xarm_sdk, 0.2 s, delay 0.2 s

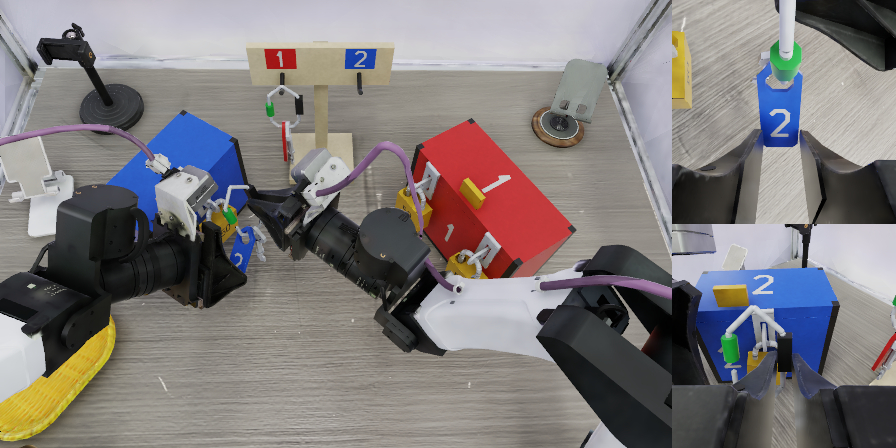R 336 80 181, 60 79 7, 80 -61 0, 10. L 268 124 119, 51 -64 -58, -56 -76 34, 29. Camera 5 0 720, 48 -2 -88, -1 -100 2
right.set_servo_cartesian([335.9, 80.4, 180.6, -0.8, -85.8, -126.5])
right.set_gripper_position(100)
left.set_servo_cartesian([267.6, 124.3, 119.1, 149.7, -47.9, -13.1])
left.set_gripper_position(288)

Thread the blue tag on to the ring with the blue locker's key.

right.set_servo_cartesian([336.2, 80.7, 182.5, -0.2, -85.4, -127.1])
right.set_gripper_position(0)
left.set_servo_cartesian([271.0, 123.4, 125.2, 149.5, -49.5, -12.9])
left.set_gripper_position(0)
